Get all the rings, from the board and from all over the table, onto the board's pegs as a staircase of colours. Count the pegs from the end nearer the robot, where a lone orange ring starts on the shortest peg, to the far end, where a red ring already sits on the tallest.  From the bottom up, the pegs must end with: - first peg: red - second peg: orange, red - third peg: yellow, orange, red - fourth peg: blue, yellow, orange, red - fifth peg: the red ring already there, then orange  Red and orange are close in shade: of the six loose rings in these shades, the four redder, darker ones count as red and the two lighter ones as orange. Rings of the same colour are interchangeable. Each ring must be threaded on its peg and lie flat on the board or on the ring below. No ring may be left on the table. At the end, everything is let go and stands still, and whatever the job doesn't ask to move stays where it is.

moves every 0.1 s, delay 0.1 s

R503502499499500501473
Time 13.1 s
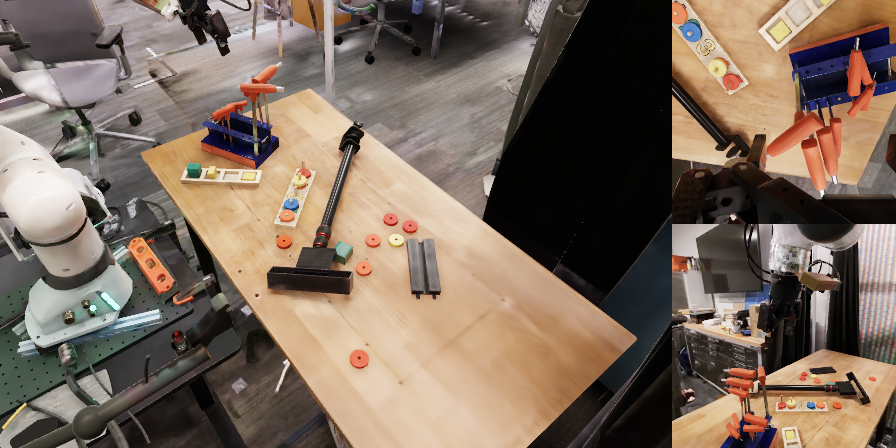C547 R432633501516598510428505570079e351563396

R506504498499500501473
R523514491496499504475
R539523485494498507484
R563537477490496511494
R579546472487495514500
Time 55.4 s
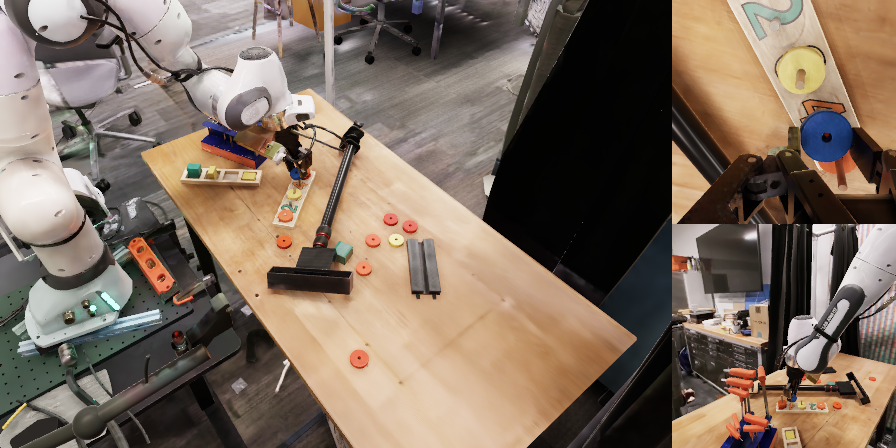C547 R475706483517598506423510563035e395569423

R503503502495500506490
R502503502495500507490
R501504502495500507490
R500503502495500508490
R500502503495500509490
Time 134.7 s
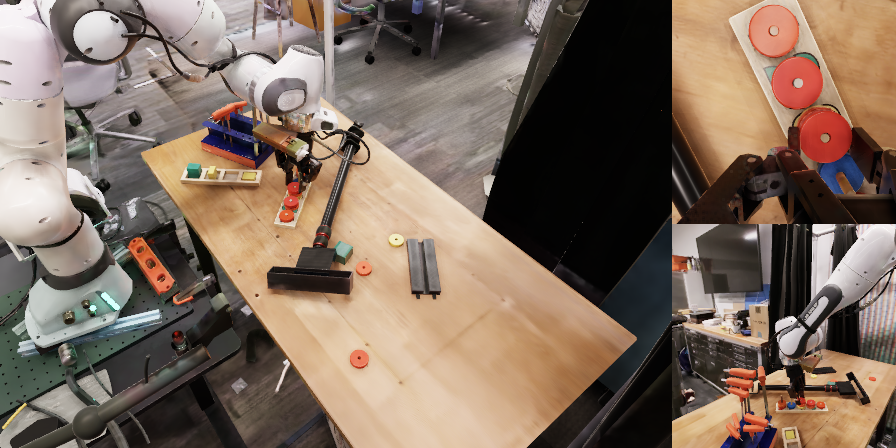C547 R473710474487598483420500560036e406575424

hold
hold
hold
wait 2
R500500500500500499514
R500500500500500499509
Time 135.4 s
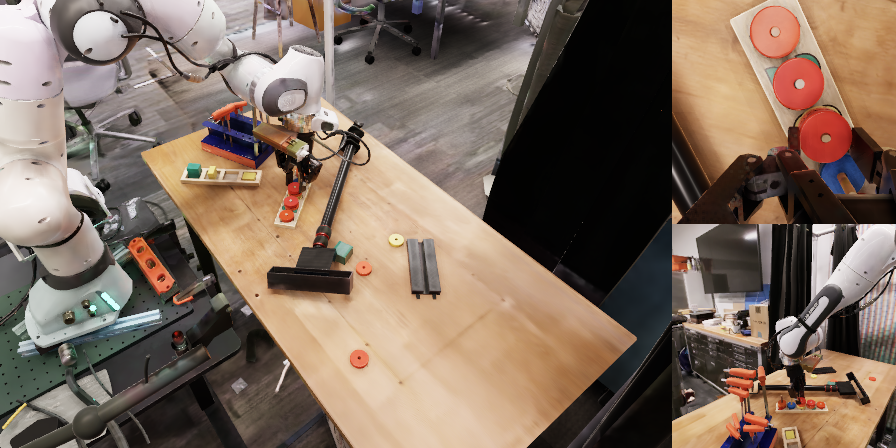C547 R473710473487598483420500560036e406575424

R500497500500500499509
R500495499
R501484499
R501473499
R505461496500503500508
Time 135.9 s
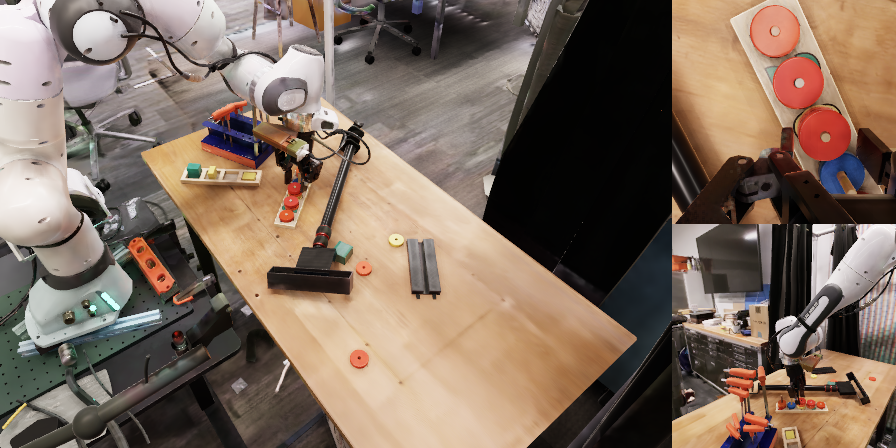C547 R474709474487598483420500560044e406574424

R509454493500505500508
R527460482501512500506
R543470472501518499500
R561484460500525500500
R573495454500530500500
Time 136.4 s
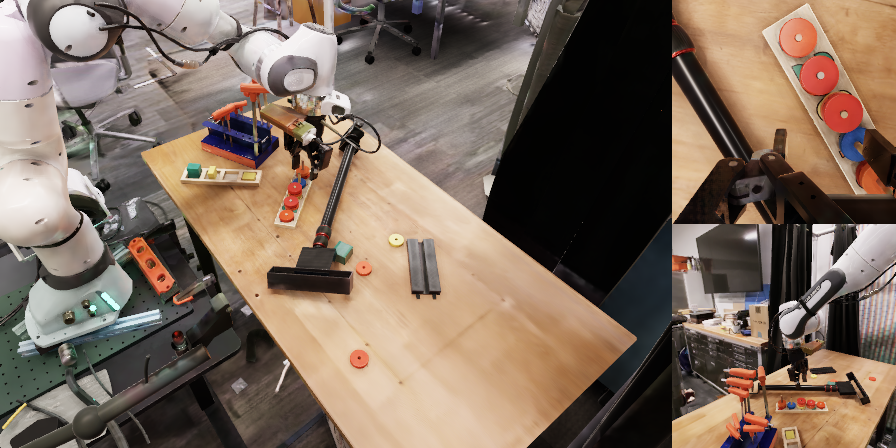C547 R482695468486598485427500569053e404572420

R580502454500534501500
R584507457499535501500
R585509460499536501500
R587510462499536501500
R583516464499535501500
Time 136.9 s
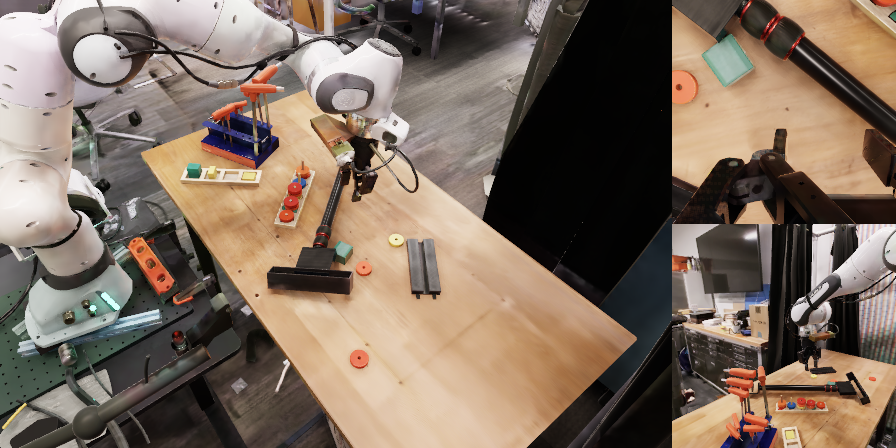C547 R510693448481598493460499592053e417580417

R581522466499533501500
R565531475498526501500
R551538483498520501500
R532533494498513501500
R519525501498508500500
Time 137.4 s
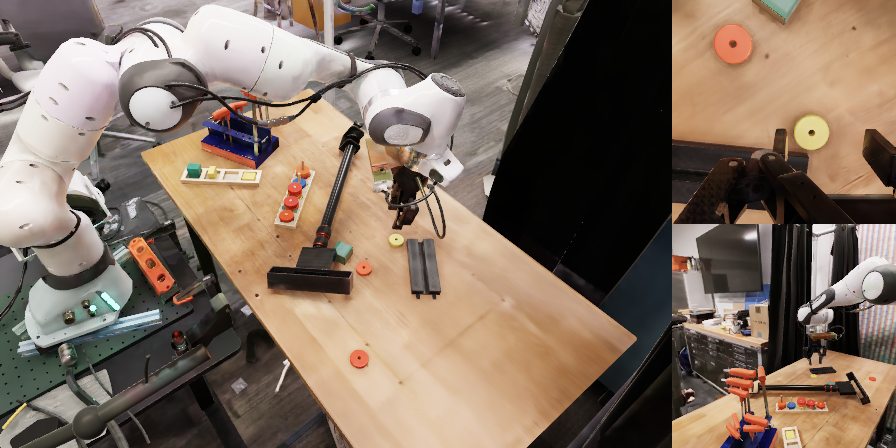C547 R533701435479598500492498600053e433596414

R511513504498505500500
R507504504498504500500
R504500503498504500500
R503500503498503500500
R502502503498503500500
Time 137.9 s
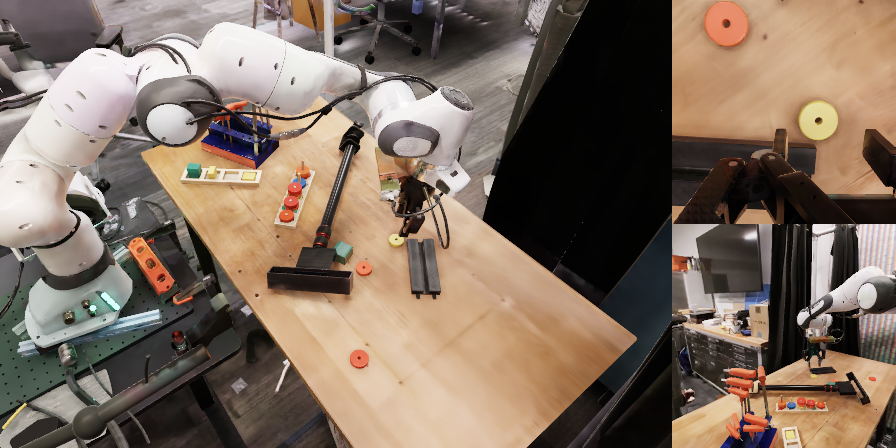C547 R536705435479598501495498600053e437602415

R501503502497503500500
R501503502498503500500
R501503501
hold
hold
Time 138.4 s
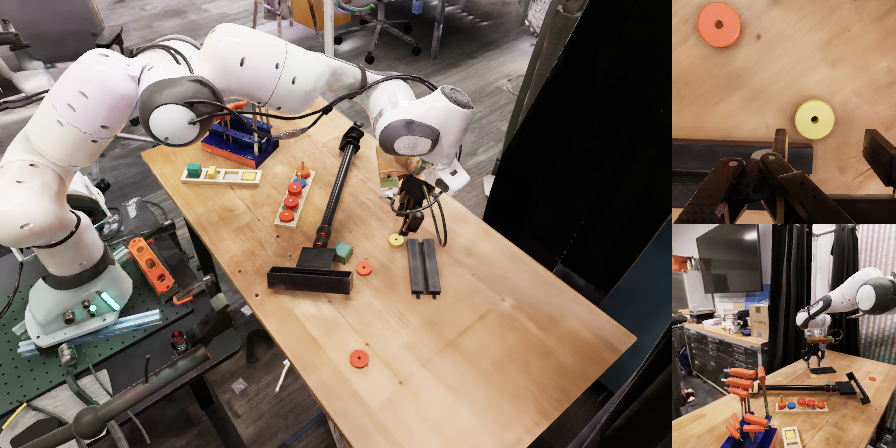C547 R536706436479598500497499600053e437603415

hold
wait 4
R500501502
R500502503
R499509503
R499515502
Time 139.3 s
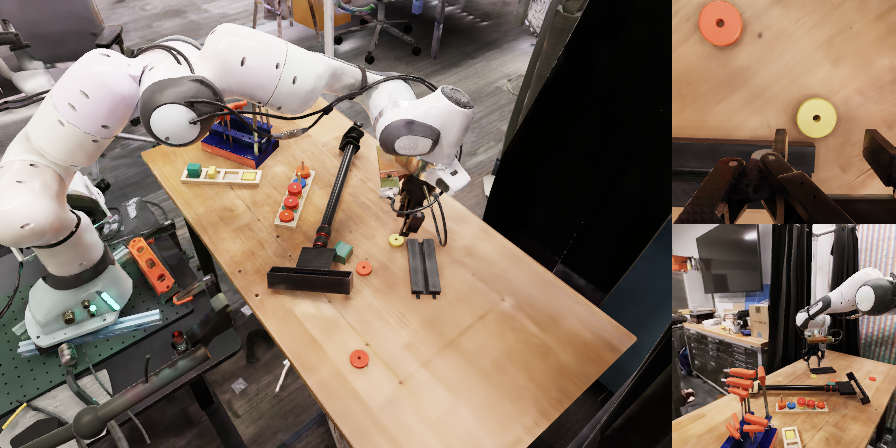C547 R537706436479598500498500600053e437604416

R498524501
R498530501
R499531501
R499530501
R499521501
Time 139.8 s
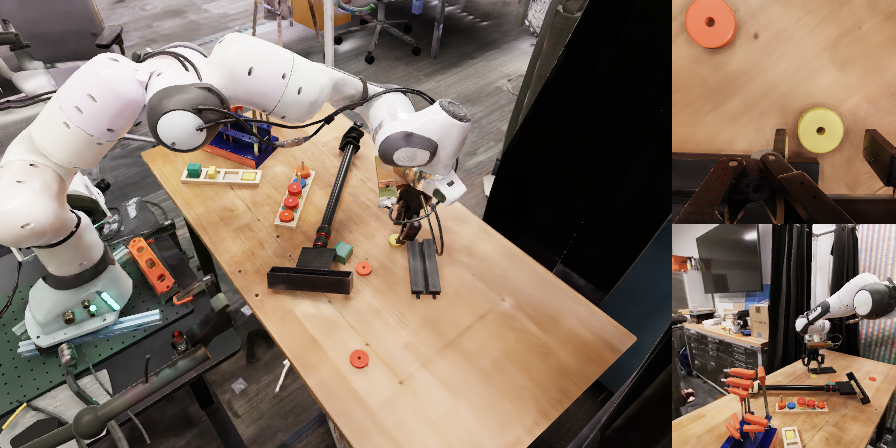C547 R536714436477597499498500600053e439607416

R500514501
R500506501
R500502501
R500501501500499498495
R500502501500499498495
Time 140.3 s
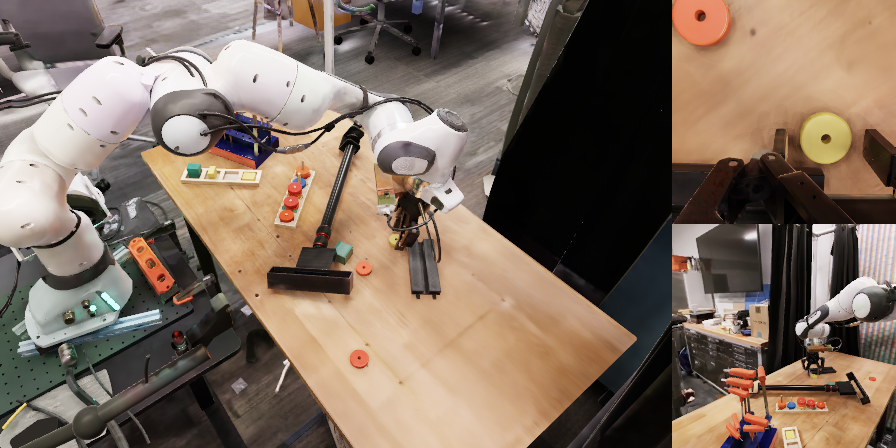C547 R535718436477597499498500600052e439609416

R500501501500500498494
hold
hold
R498499499
R498497499500500500460
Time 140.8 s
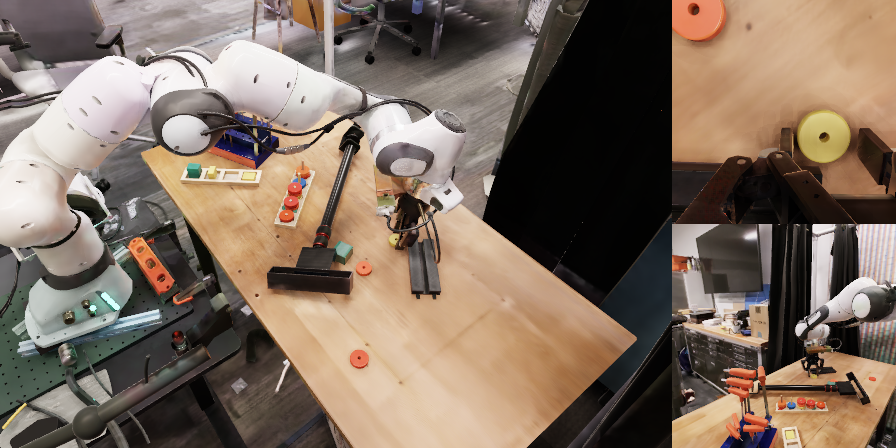C547 R536719436479598500498500600045e439608417

R498496499500500500460
R499495499500500500460
R499496499500500500465
R499488499500500500465
R500479499500500500465
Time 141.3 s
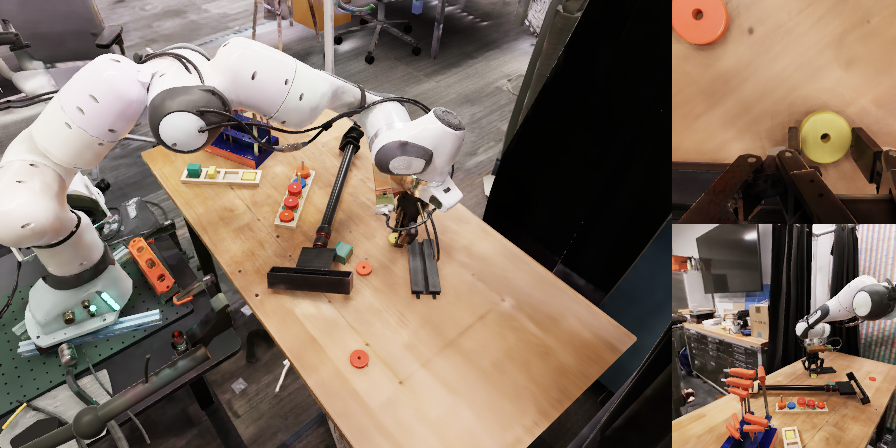C547 R535718436479598500498500600035e438607416

R500465499
R498454499
R493448501500498501490
R489447504500497501490
R474458514500491499490
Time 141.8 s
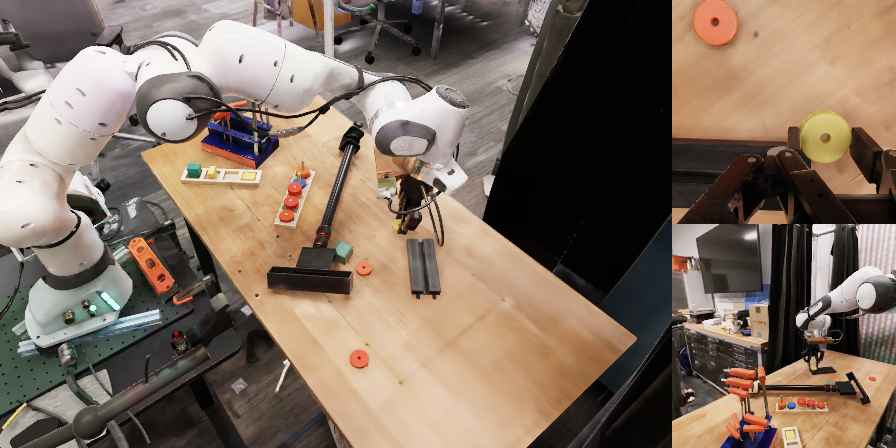C547 R536704436481598500498499600035e435600416

R460469524500485496490
R442483537500477493490
R430492544500472490490
R421497546500468488490
R416497545500466487490
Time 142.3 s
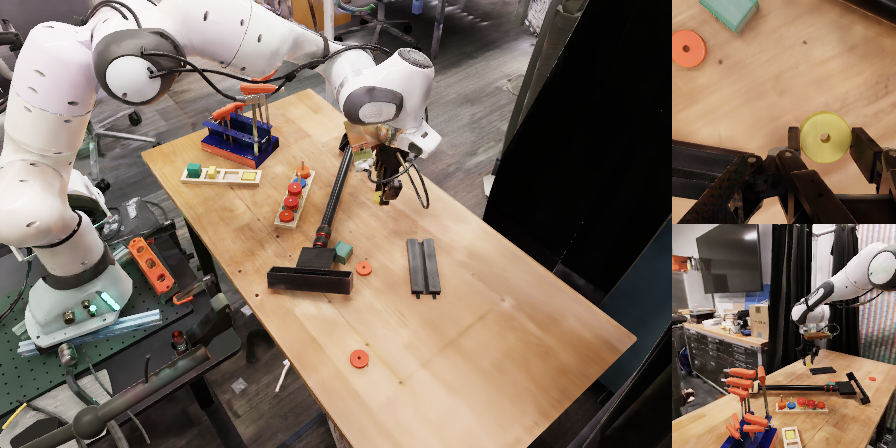C547 R523695450489599500479498598035e422585418

R416496543500466486490
R418495542500465485490
R422496541500465485490
R425497542501466485490
R435505538501469486490
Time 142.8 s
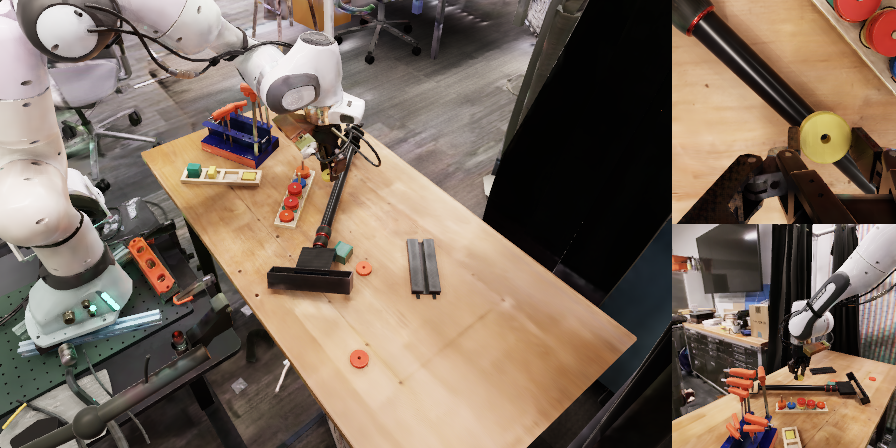C547 R496696469504600500446502584035e402571419

R445512534500472488490
R465518523500479491490
R482521515500485493490
R498515509499491496490
R506510507499494497490
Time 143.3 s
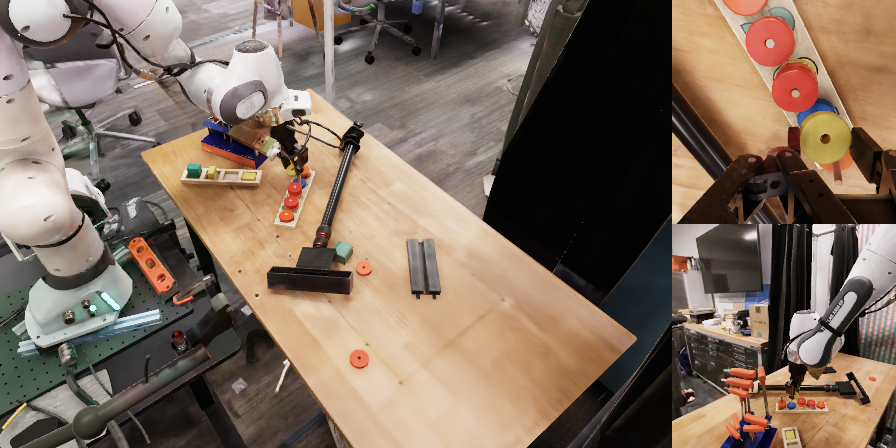C547 R472702481516599505424509564035e391567419

R511505508500497498490
R513502509500498498490
R512501509
R512501509
R512501509
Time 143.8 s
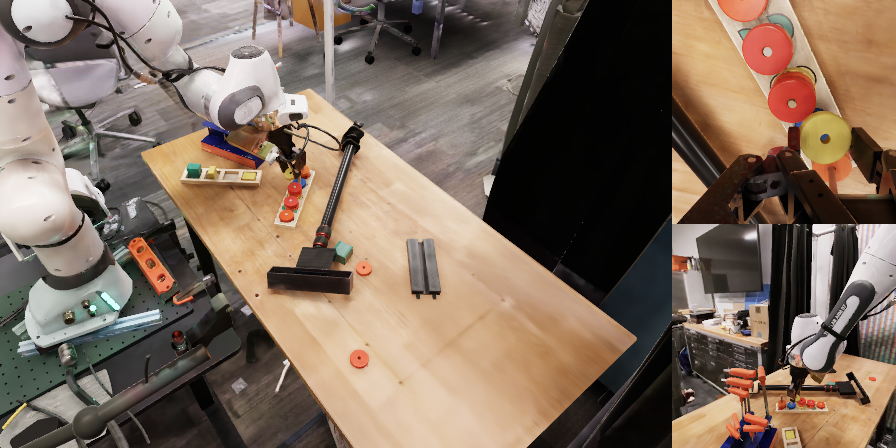C547 R471704480517598505423510562035e392567419

R512501509
R511501509
R510500507
R507501505
R503500502
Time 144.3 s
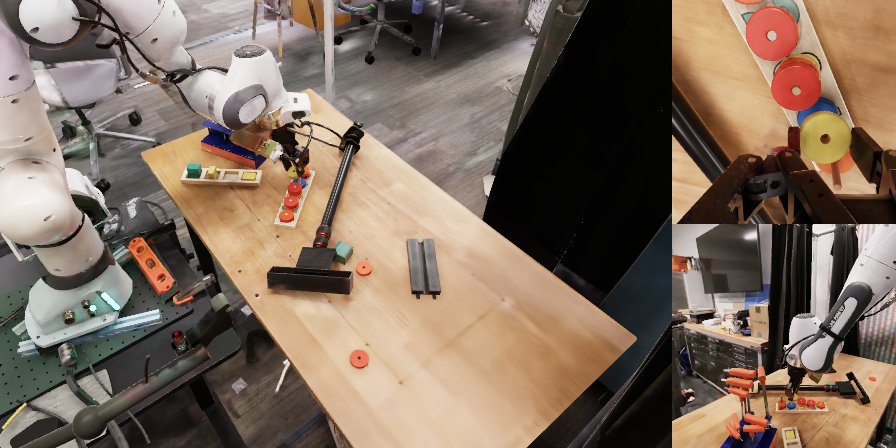C547 R473704482519598506422511561035e393568420

hold
R499499498
R498499498
R498499498
R498499498
R498499498
R498499498
R498499498
R499498498
R499498498
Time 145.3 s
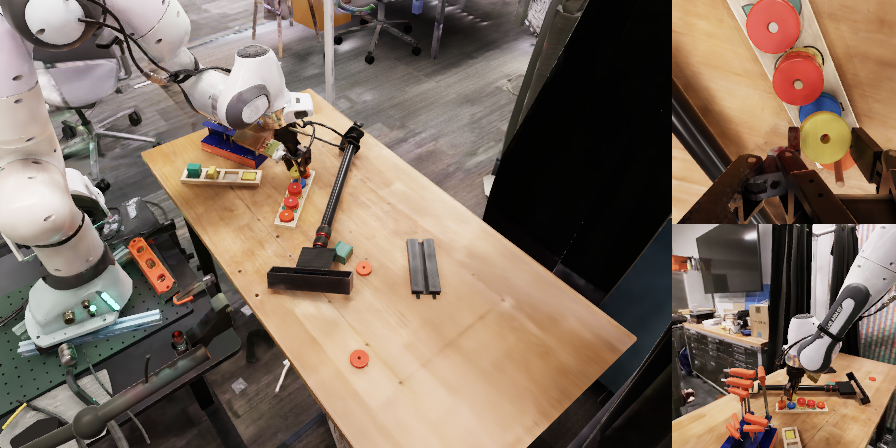C547 R474705483518598506422511561035e395568421

R499498499
R499498499
R499498499
hold
hold
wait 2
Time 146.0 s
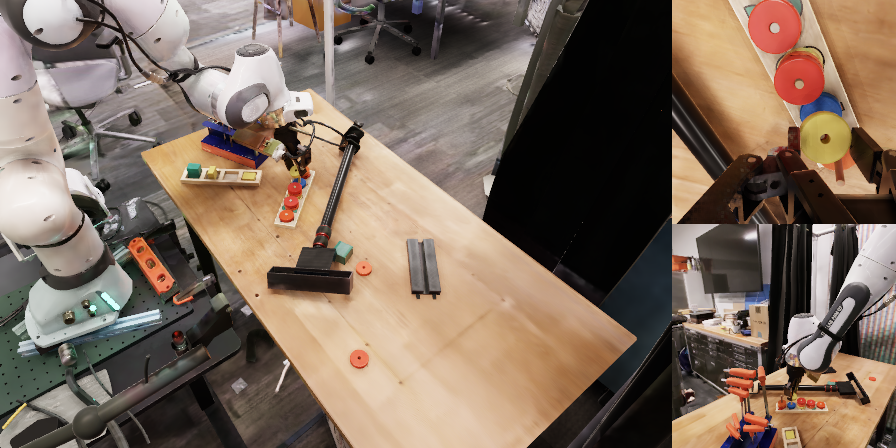C547 R474704483518598505422511561035e394568421

hold
R500502500
R501503501
R501505501
R502506502
R502506502
R503505502
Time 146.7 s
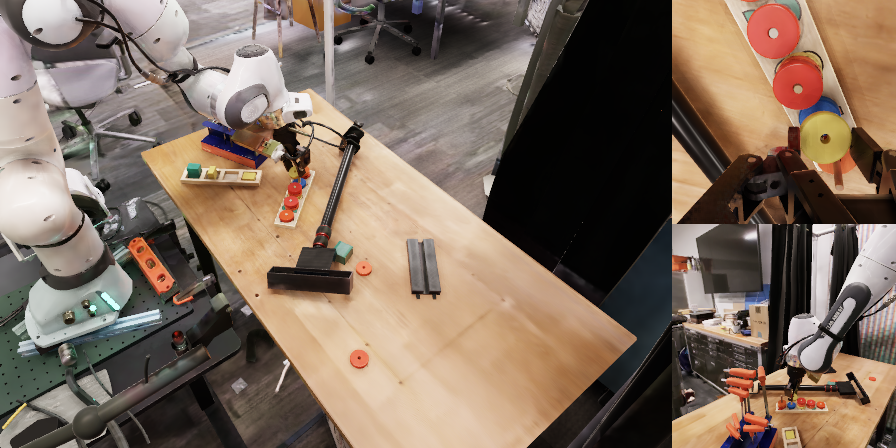C547 R474704482518598505422511561035e394568421

R503505502
R503505503
R503505503
R503504503
R503503503
R503501503
R503500503
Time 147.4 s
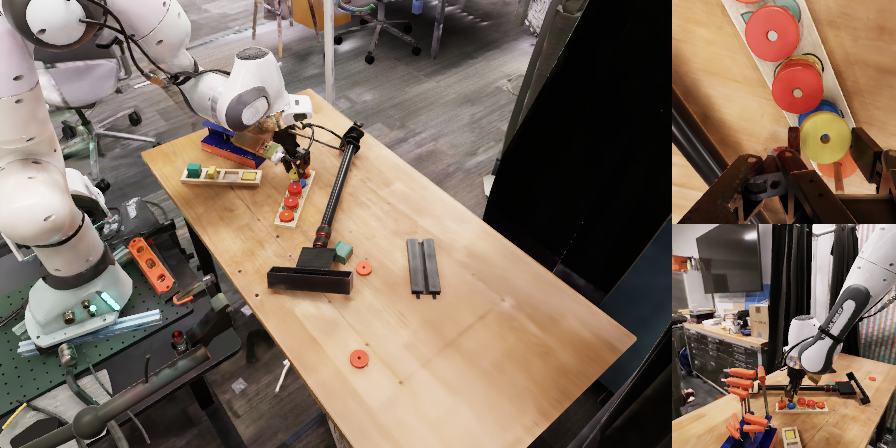C547 R474706482518598505422511561035e395568421

R502499502
R502499502
hold
hold
hold
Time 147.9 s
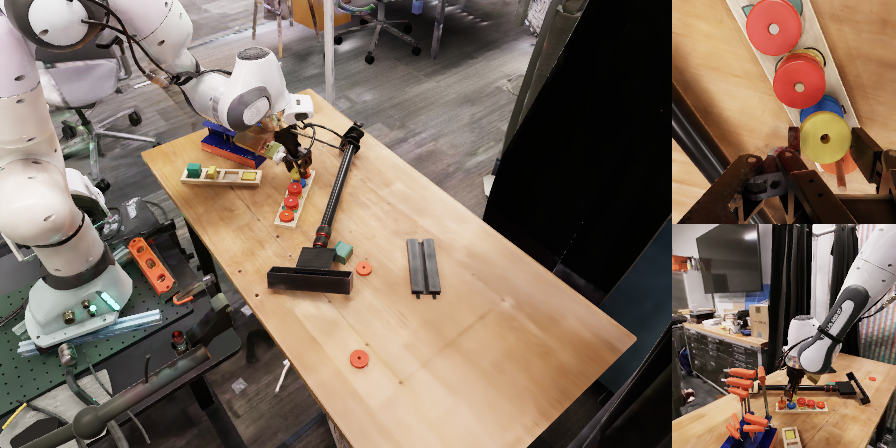C547 R475706483519598506422511561035e396569421

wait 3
R500500501
R501501501
R502501502
R502501502
R502501502
R502501502
R501502501499500502490
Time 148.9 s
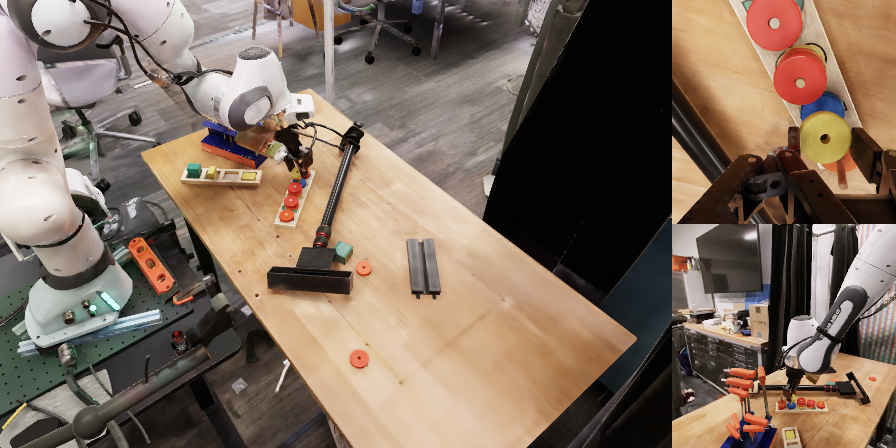C547 R475706484519598506422511561035e396569422

R501502501498500503490
R501502501497500504490
R500501501496500505490
R499501501496500506490
R498501501496500506490
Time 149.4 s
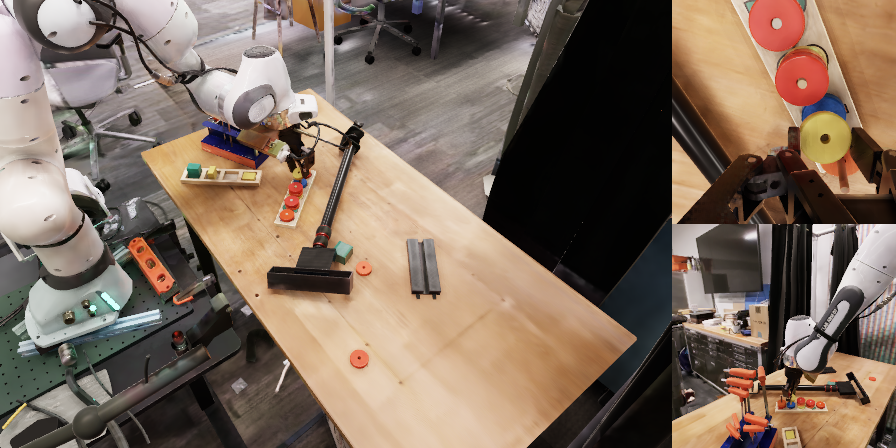C547 R476707484517599503422511561035e398570422

R498501501496500507490
R497502502496500508490
R496502502496500509490
R496503502495499511490
R496503502494499512490
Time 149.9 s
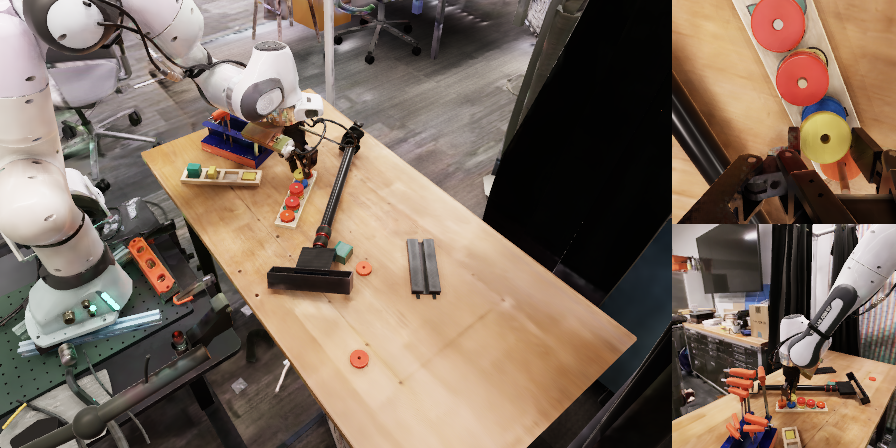C547 R477707483511599497422511561035e400571424

R496504503494499514490
R495505503494499514490
R495507504494499515490
R495509504494498515490
R495510506496498513490
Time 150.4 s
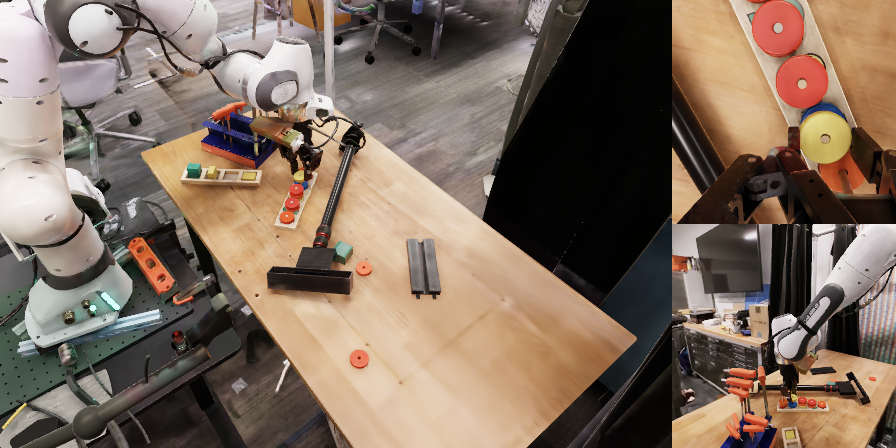C547 R477708482499599486421507561035e404574426

R495511507497499511490
R494508507499499509490
R494507506500499507490
R493505506502499506490
R493503505502499505490
